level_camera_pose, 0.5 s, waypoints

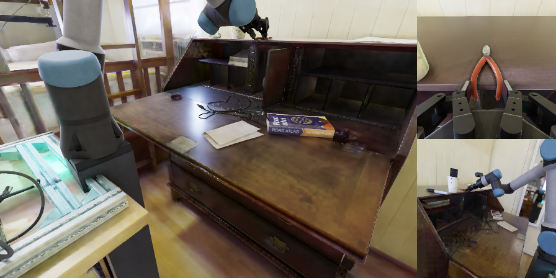R 210 17 959, 55 58 60, 74 0 -68, 44. Camera 285, 0 47 88, 100 0 0
R553504490555558560574500432044

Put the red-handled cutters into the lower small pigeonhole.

R535498482555559559574500432004
